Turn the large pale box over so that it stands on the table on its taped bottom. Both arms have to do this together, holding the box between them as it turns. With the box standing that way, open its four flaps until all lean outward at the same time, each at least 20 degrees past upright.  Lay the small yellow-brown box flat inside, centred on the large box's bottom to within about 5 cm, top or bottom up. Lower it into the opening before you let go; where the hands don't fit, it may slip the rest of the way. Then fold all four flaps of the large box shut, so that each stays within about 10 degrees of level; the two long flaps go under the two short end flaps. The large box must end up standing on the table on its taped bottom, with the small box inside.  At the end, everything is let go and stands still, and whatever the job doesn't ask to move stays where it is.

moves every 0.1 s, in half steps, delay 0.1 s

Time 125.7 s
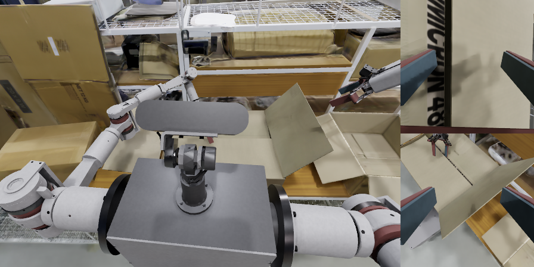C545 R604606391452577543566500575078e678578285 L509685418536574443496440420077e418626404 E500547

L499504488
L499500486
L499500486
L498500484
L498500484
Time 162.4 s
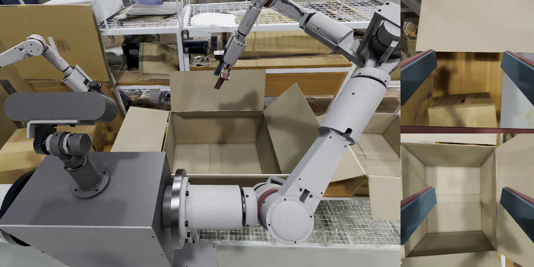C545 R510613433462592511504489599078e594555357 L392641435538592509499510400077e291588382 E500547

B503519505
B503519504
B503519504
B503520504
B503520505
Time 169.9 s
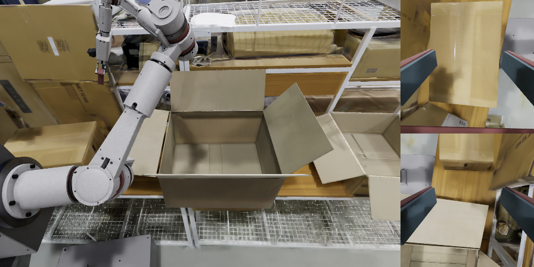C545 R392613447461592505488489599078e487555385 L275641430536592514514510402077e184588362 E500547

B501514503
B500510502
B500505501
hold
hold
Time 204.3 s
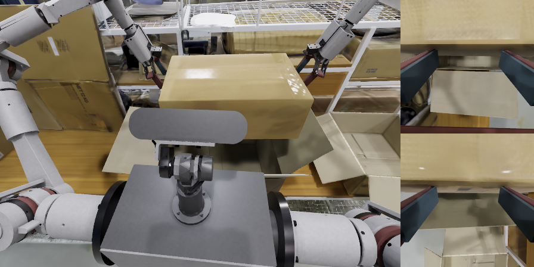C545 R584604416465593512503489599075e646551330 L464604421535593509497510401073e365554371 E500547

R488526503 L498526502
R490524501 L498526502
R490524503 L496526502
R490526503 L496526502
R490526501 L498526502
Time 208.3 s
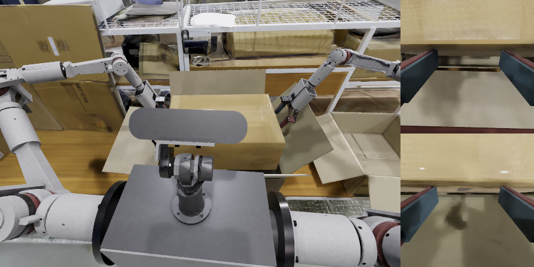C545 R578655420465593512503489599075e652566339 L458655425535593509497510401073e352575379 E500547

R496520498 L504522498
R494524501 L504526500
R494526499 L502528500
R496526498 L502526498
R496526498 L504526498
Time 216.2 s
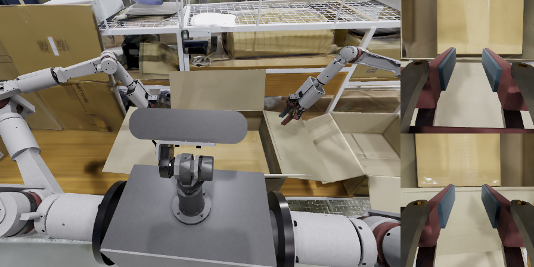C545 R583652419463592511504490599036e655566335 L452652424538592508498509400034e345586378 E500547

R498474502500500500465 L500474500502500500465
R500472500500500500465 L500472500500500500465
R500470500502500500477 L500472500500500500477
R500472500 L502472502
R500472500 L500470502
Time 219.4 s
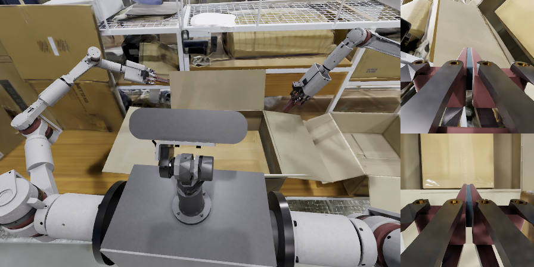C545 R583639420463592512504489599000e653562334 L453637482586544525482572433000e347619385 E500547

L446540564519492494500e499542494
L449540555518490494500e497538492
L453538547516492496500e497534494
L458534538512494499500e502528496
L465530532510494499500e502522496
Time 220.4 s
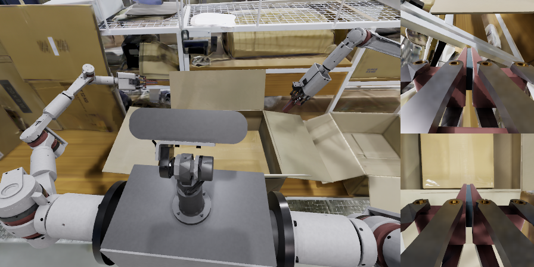C545 R583639420463592512504489599000e653562334 L435650501585532542492586450000e346632383 E500547

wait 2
R477494494500494500500e493498507
R413480477506474499500e474492523
R336464446512450501500e452484541
R277454402514430501500e429478555
R248452355518414500500e410476564
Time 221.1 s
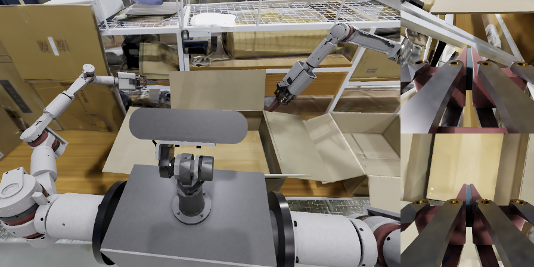C545 R559633411461592507479483596000e646559339 L436650501585532542492586450000e347632383 E500547

R253458312520404502500e400478565
R275466272520400502500e390480562
R318476253519402504500e387484554
R366484258519408504500e392488543
R416490290517422504500e405494534
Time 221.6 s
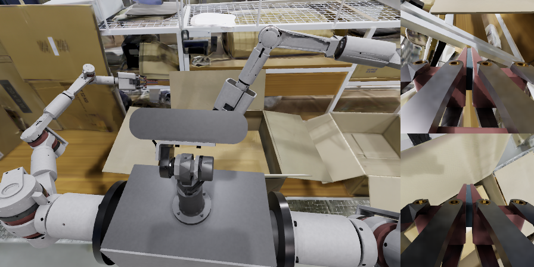C545 R501623357460591488415468541000e620554354 L436650501585532542492586450000e347632383 E500547

R453496340511440505500e428498522
R478500404506464503500e457498512
R494500462502486500500e482500504
R499500494
hold
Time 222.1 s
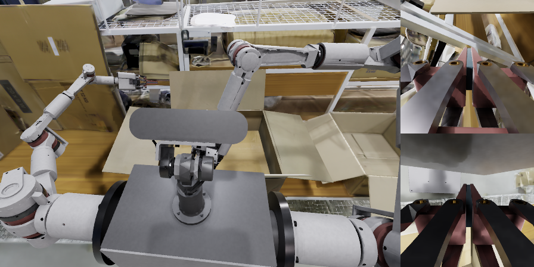C545 R492622326464591480407464503000e606554359 L436650501585532542492586450000e347632383 E500547

hold
hold
R500508500 L512504499
R500516500 L522510498
R500520498 L524512500
R500522500 L526512499
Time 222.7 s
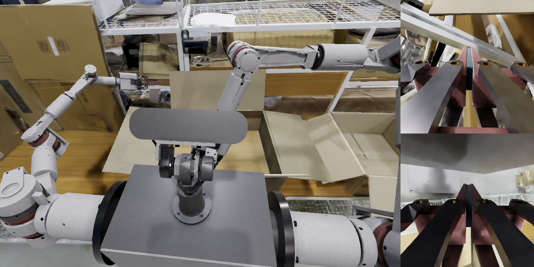C545 R492624327464591480407464504000e606554359 L438650502585532543492587451000e347633383 E500547

R502522500 L526514497
R502520500 L526514497
R500518500 L526512499
R500518500 L524512500
R500518500 L522512500
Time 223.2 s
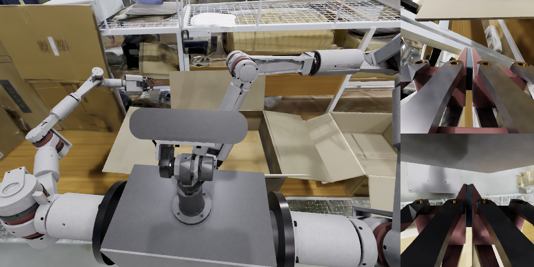C545 R492629327464591480407464503000e606556361 L445654502585532543492587451000e349634384 E500547

R500520500 L524512500
R500514500 L518508500
R500514502 L518508502
R500518502 L523510506
R500514502 L516508502
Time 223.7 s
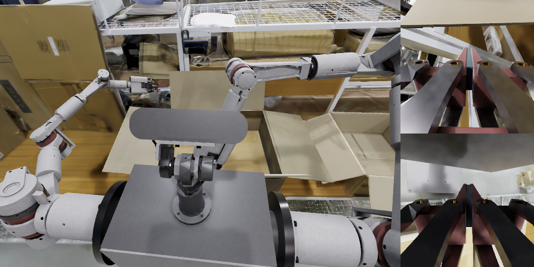C545 R492633328464591480407464503000e606557362 L451656502585532542492587451000e352635386 E500547

R500512502 L517508504
R500516504 L523510508
R502514502 L519506506
R500512502e502496498 L517506508
R500516504e502498498 L521508512
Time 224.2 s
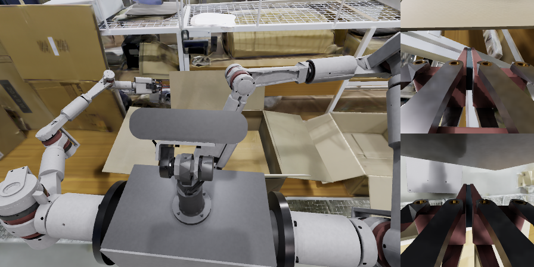C545 R492637328464591480407464504000e605559363 L455658503585532542492586450000e356636388 E500547

R501518506 L523508510
R500518504 L523508510
R500518504 L525510511
R501518506 L525508511
R503504512 L514494501502502502500
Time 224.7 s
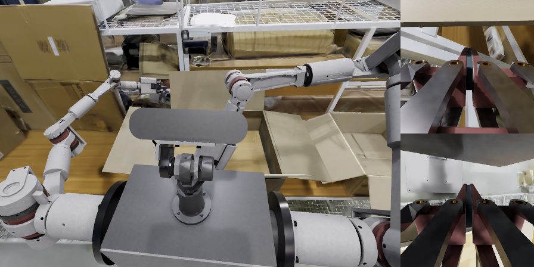C545 R492642330464591480407464504000e606559363 L461660506585532542492586450000e361636390 E500547

R506490519 L503480490502502504500
R506486521502502500500 L499478486503502506500
R508486521 L499474486505502506500
R508486521 L499474486
R506484523 L499474486502500504500
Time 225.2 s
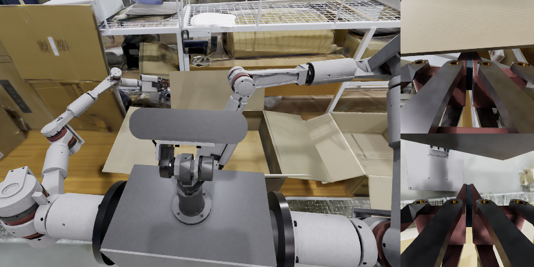C545 R494640334465592481406465504000e608560363 L462656504584534541488587452000e359633390 E500547

R506484523 L499476488503502506500
R506488519 L499478488504502504500
R506490519502500502500 L499478486511504507500
R506490521 L500480482515508511500
R506488523 L500478482517508512500
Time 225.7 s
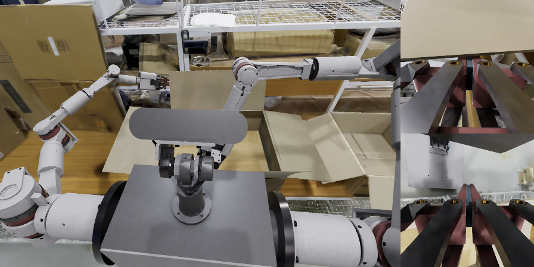C545 R495637339464591481407464503000e611561363 L462651500583537541482589458000e355630389 E500547

R504492516 L499486490511504507500
R505494514 L499486488511506507500
R508492519502502500500e507494493 L500484482515508511500
R506492523e507494493 L498480478515508511500
R504494518 L498486484511506507500
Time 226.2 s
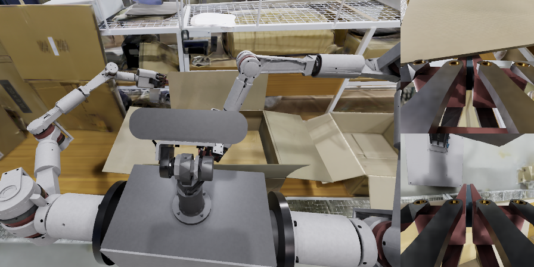C545 R497634344464591482407464504000e613561362 L462647496582539541471591471000e352627387 E500547

R506494517 L499486486511504507500
R506494521 L500486480515506509500
R506494523 L500484476515508511500
R506496516 L498488484511506507500
R504496516 L500488482511506507500
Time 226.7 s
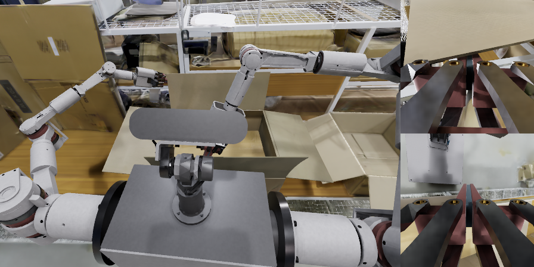C545 R498632349464592482407464504000e614562362 L462643491582541541463591484000e348625385 E500547

R506496521502500500500 L500490476513506509500
R506496523 L498488476513508511500
R506496517 L500490480511506507500
R506498517 L500492480511506507500
R506498521 L499496474511508511500
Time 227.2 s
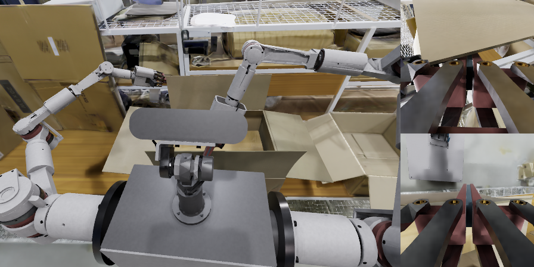C545 R500631354464592483407464503000e615562362 L462640485581542540455589497000e345623383 E500547

R506496523 L499494472511508511500
R504498518502502500500 L498496480509504507500
R504500518 L498498480509504509500
R506498521 L497498474511508511500
R508498523 L499496472511508511500
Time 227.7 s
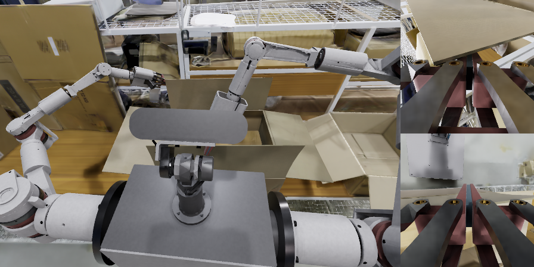C545 R501631359464592484407464504000e616563363 L462639479580546540447585509000e342621381 E500547

R506500519 L500498480509506507500
R506500519 L500500478509506507500
R506500521 L499502474509506509500
R506500523502500500500 L499500472509506509500
R504502518 L500500478507506507500
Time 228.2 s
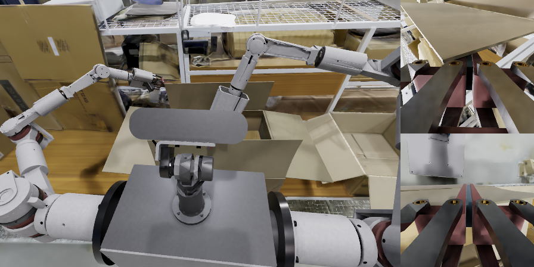C545 R503630365464592485407464503000e617565363 L462639472578549539441579519000e339620379 E500547

R506502517 L500504478505504506500
R506502519 L499506474503502506500
R506504521 L497506472503502506500
R508504523 L499506472503504506500
R508504523502502500500 L499508472501504506500
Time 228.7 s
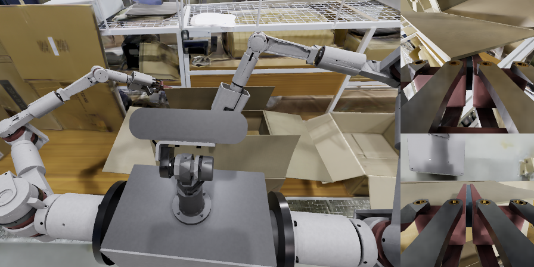C545 R505631370464592485407464503000e618566364 L461640466577552538438574525000e337619377 E500547

R506502521 L499506474503502506500
R506502521 L499506474503502506500
R504502516 L498506482
R505504514 L498506484
R510506517 L500512478498500504500
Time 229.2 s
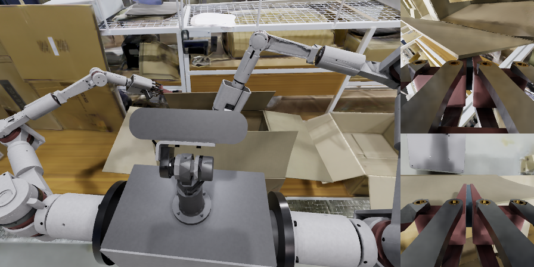C545 R506632375464592486407464504000e619568364 L461641459575554538435571528000e334618375 E500547

R510508521 L499514474
R510508521502500500500 L499512474498500504500
R510508521 L498514476498500504500
R508506521 L500512476498502504500
R508506517500502502500 L500512478
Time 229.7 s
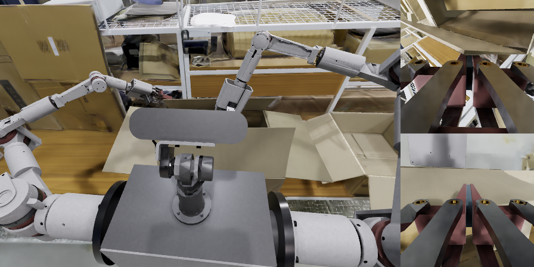C545 R509634381464592487407464503000e620569365 L461645453573558536432569527000e333618373 E500547

R508508517 L500514480498500504500
R510510517502500502500 L500518480
R510512517 L500520480498500504500
R510512517500500502500 L498522480498500504500
R508512517500502504500 L500520480498500504500
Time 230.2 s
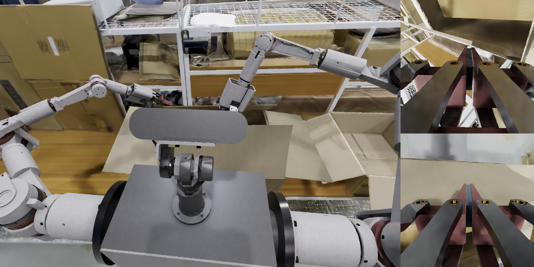C545 R512636385463592488407463503000e622572365 L461648448571561536430566526000e331618372 E500547

R510512517 L500520480498500504500
R512512517502500502500 L500522478498500504500
R508510515 L498518482
R508512515 L499520486498502504500
R506514516500502502500 L499524486e502518502
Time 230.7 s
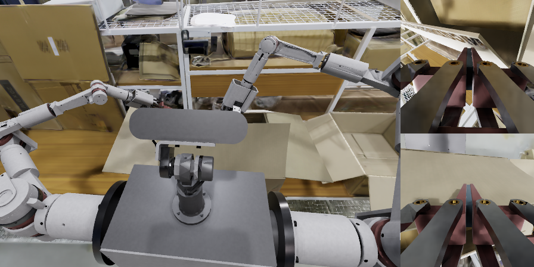C545 R514639390461591489408461503000e625575365 L461654443569563535428564526000e330618371 E500547

R506516516502502504500 L501526486498500504500e502520500
R508516515 L500528484
R508514515 L500524484498500504500
R506514516500500502500 L500526484496500504500
R506516516 L501526486496500504500
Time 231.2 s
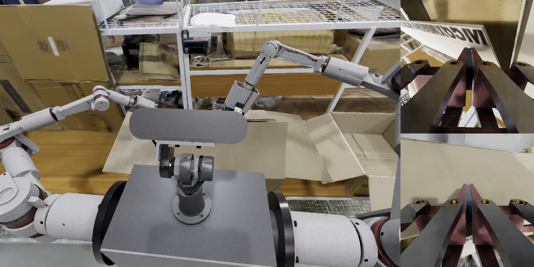C545 R515643394459591491409459503000e627578366 L461660439567566534426562525000e331622371 E500547

R508516515502502502500 L499524488
R505516514 L499524490498500504500e504522500
R507516513500500502500 L501528492e506524503
R507516513500500504500 L501528492498500502500
R505518512 L499530492498500504500
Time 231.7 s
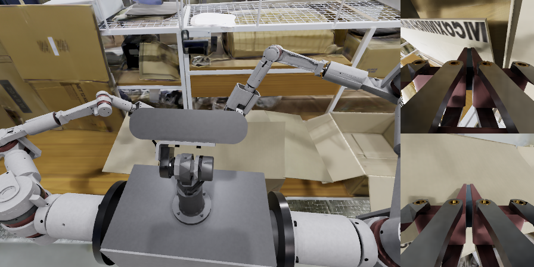C545 R517647398457590492410457503000e629581366 L460667437564569533423559524000e331625371 E500547

R505518512502502502500 L501528492498500504500
R507518511 L501528492496502504500
R507518511502500502500 L499528494
R505516514 L499526494498500502500e506526501
R507516511502502502500 L500528496498500504500e508528503
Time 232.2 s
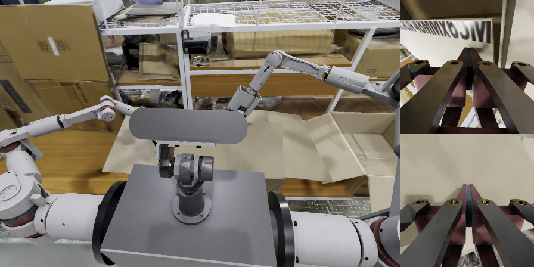C545 R518651402455589495411455504000e632584366 L460674434562572531421557523000e332627371 E500547

R507518509 L502530496
R507520509 L502530498498500504500
R503514506500500502500 L500520498
R505516506 L496496502
R509522507502502502500 L490482505
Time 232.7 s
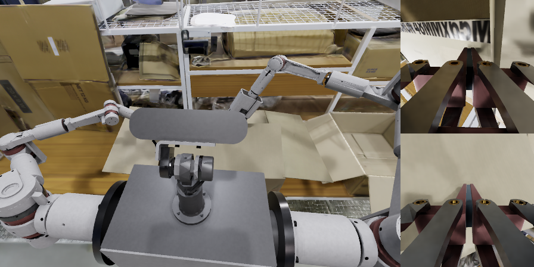C545 R520655404454589496411454504000e634587366 L460680434560574530420555523000e333631372 E500547

R509526509504502504500 L486478505e498506496
R509526507 L486476505e498508496
R509528507502502502500 L488476505
R507528507 L489476507
R509526507502500502500 L486478505
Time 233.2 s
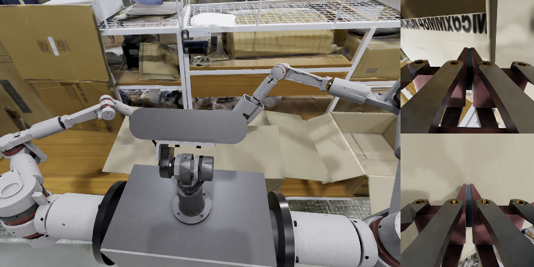C545 R522662407452588499413452504000e637591365 L457675435560575529420555522000e332630371 E500547

R507524507 L486476505
R509526505502502502500 L487476507
R508528501502502504500 L487476507
R510528501 L487476507e500504498
R508528501502502502500 L489474507e500506500
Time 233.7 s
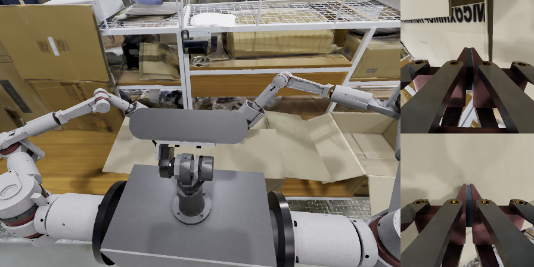C545 R524669408450586502414450504000e640595364 L453669437559575530420555522000e331628371 E500547

R506526501 L490474505
R508528499502502502500 L486476505
R508528501504502504500 L487476507
R510526499 L489476507
R508524497502502502500 L488478505
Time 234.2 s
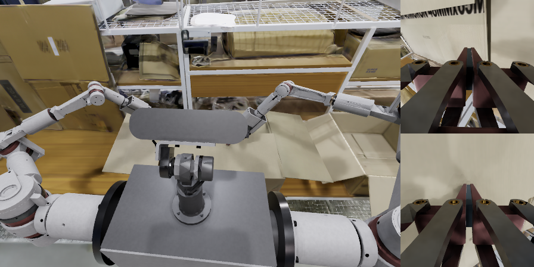C545 R526676409448585505415448504000e644599362 L450663438559575530420555522000e331627370 E500547

R508524497 L486476505
R508518497 L490484505
R502494500 L494488505
R500476500 L496490502
R498472500 L494490503
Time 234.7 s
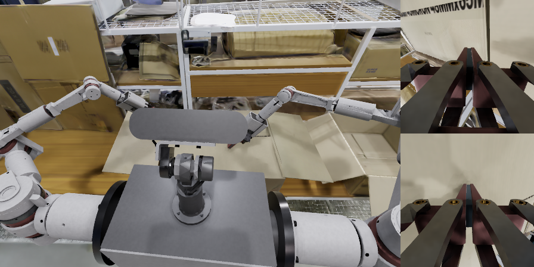C545 R527679408448585506415447504000e645600361 L448659439559575530420555522000e330626370 E500547

R500472502 L494490503
R500476502 L494490503e502508502
R500480500 L496492502e504510502
R500482500 L496494502
R500482502 L496494500
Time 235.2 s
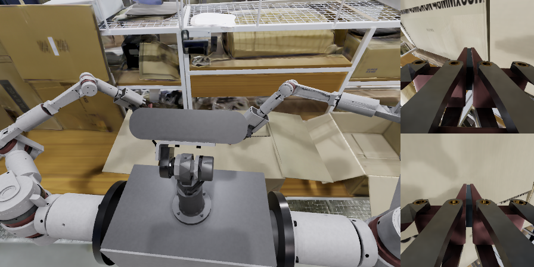C545 R527673408448585506415447503000e645597361 L446655440560574530420555522000e330626370 E500547

R500484502 L496494500
R500484500 L496494502
R500486500 L498494502
R498488500 L498494500
R498490500 L498496500
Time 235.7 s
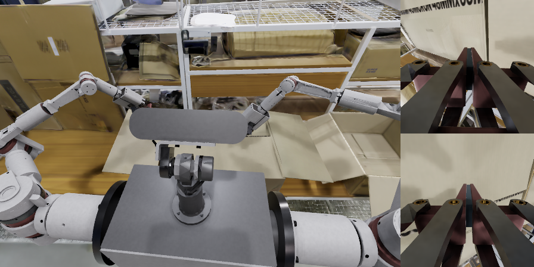C545 R527669408448585506415447503000e645595360 L446655440559575530420555522000e330626370 E500547

R500490500 L498496502
R500492500
R500492500 L498496500
R500492500
R500494500 L498498502
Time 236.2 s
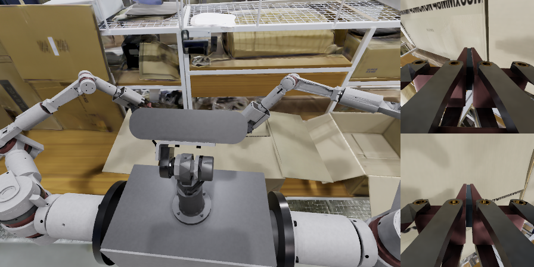C545 R527667407448585506415447502000e645594360 L445654440559575530420555522000e330625370 E500547

R500494500 L498498502
R500494500
R500494502 L500498500
R500496500 L498498500
R500496500 L498496500
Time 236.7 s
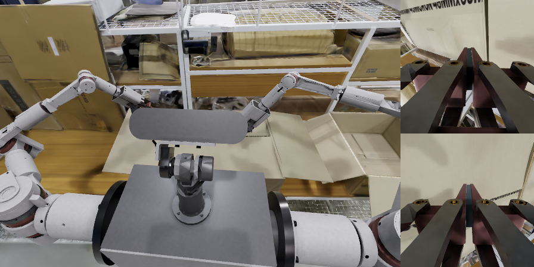C545 R527665407448585506415447503000e645594360 L445653440559575530420555522000e330625370 E500547

R500496500
R500494500 Le504510504
R500494500 L498498500e504510504
R500496500 L500496502
R500496500 L498498500
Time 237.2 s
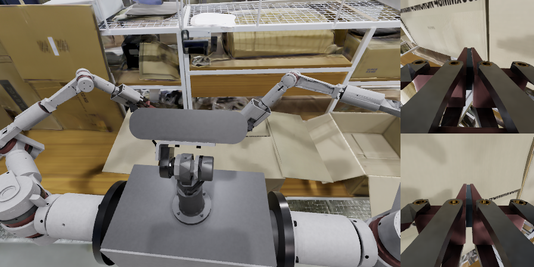C545 R527664407448585506415447502000e645593360 L444652441560574531420555522000e330626370 E500547

R500496500
hold
hold
hold
hold
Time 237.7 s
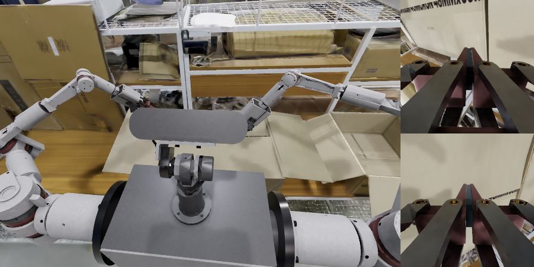C545 R527663407448585506415447502000e645593360 L444652441559574530420555522000e330626370 E500547

hold
L494498503496496498500e500502500
L479498508487486495500e500512498
L459496514475474489500e499524494
L441498516464464484500e497536490
L425500516454458481500e497544486
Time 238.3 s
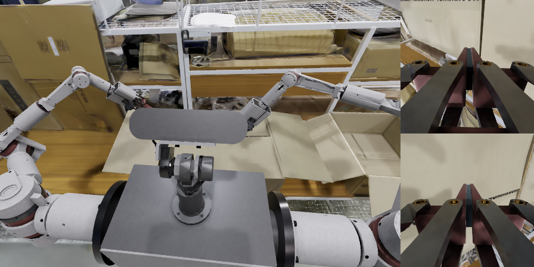C545 R527663407448585506415447502000e645593360 L437651443559575529421561503000e330630369 E500547

L410506509445452475500e496550480
L401510498439448474500e493556475
L394514487433448471500e495558472
L391520477430450469500e493558469
L394526463428454469500e494556464
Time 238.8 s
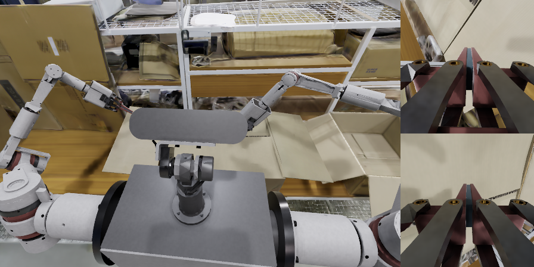C545 R527663407448585506415447502000e645593360 L411654442567573515451558434000e329643363 E500547

L399528454429458471500e494554464
L408526449435464472500e497548466
L422524450443472476500e497542468
L437522454452480479500e497532472
L454516462464486484500e498524478
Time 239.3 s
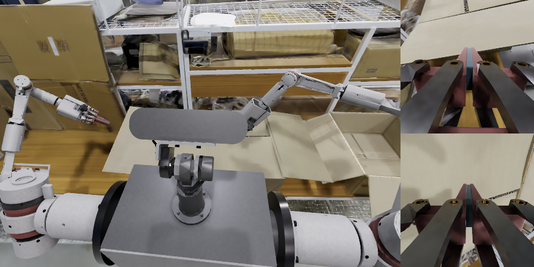C545 R527663407448585506415447502000e645593360 L387661429581559499490513401000e328655355 E500547

L474508479479492492500e499514488
L489504493492496497500e500506496
hold
hold
hold
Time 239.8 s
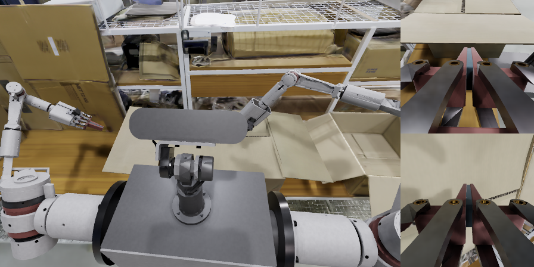C545 R527663407448585506415447502000e646593360 L382662425584554496495500400000e327658352 E500547

hold
R502496504498504502500e504506498
R510492515495510507500e512520497
R521486530487520511500e521540494
R538484542480530516500e529560489
R558482554474538519500e536574480
R585486564468546521500e541584472
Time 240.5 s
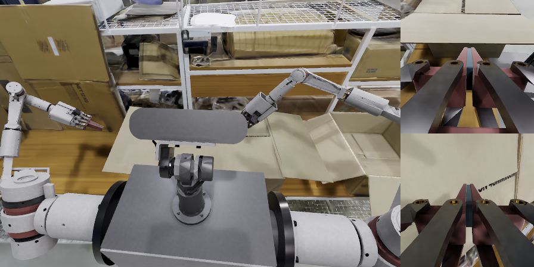C545 R533659415441580507423441524000e651603357 L382662425584554496495500400000e327658352 E500547

R609490567464552524500e544588461
R643504564458556524500e549590449
R666516553456558523500e548586441
R687528539454560521500e547580431
R701534522454560521500e547570425
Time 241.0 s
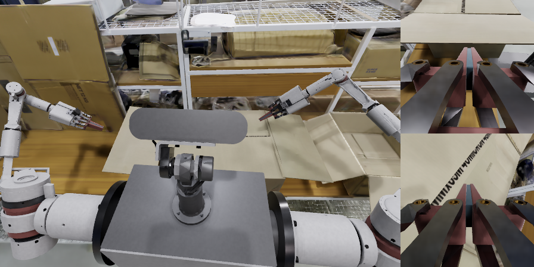C545 R569659430429570511461449577000e662624345 L382662425584554496495500400000e327658352 E500547

R707538501454560521500e544558419
R697536482457554516500e538542422
R690532467461550514500e535530426
R669524459467544511500e531520432
R644518453471538509500e524510441
